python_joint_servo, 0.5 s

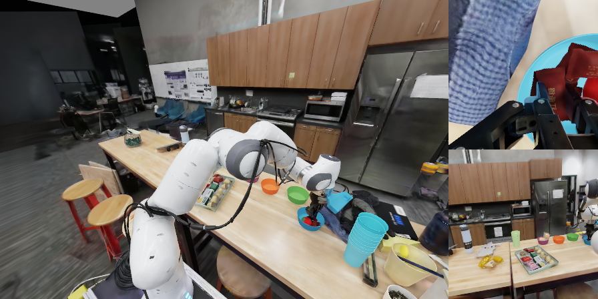R joints -32 37 -4 -94 5 133 -102, 556 -401 34, 0 0 -100, -89 45 0, 22. Camera -127 -335 701, 75 49 -44, 52 -85 -5
arm.servo_j([-0.563, 0.651, -0.070, -1.649, 0.085, 2.317, -1.786])
arm.gripper.move(0.022)

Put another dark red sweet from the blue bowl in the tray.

arm.servo_j([-0.565, 0.578, -0.071, -1.689, 0.081, 2.274, -1.778])
arm.gripper.move(0.000)
